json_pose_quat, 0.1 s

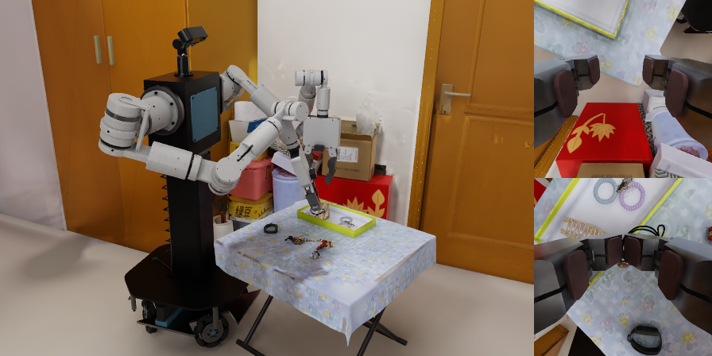R 513 102 81, 28 27 -92, 30 -94 -18, 14. L 457 340 111, 0 0 -100, -100 2 0, 71. Camera 946 -1676 873, -32 88 -34, 94 34 0
{"right": {"position": [0.513, 0.102, 0.081], "rotation": [0.116, -0.971, -0.133, -0.160], "gripper": 0.014}, "left": {"position": [0.457, 0.340, 0.111], "rotation": [0.001, 0.699, -0.715, 0.001], "gripper": 0.071}}

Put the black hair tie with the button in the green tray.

{"right": {"position": [0.543, 0.139, 0.079], "rotation": [0.140, -0.966, -0.113, -0.184]}, "left": {"position": [0.460, 0.338, 0.112], "rotation": [0.001, 0.699, -0.715, 0.002]}}
